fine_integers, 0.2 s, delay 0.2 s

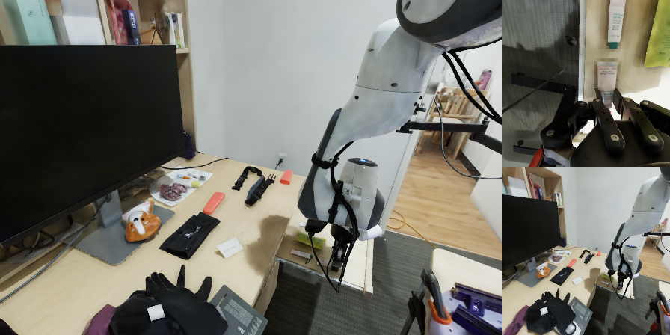R 344 -227 -53, -1 0 -100, 21 -98 0, 22. Camera 267 386 550, 48 -74 -46, -82 -57 5
34382,-22679,-5304,-31229,-3282,100,2231

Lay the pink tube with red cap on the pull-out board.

34384,-23069,-5644,-31289,-3351,6,0
